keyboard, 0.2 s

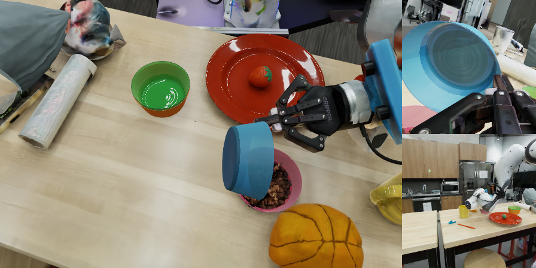R 98 402 224, -98 5 -19, -20 -27 94, 2. Camera 540, 0 89 45, 100 0 0

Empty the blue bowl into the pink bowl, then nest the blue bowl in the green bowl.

> a6 w8 k4 e3 l6 x1
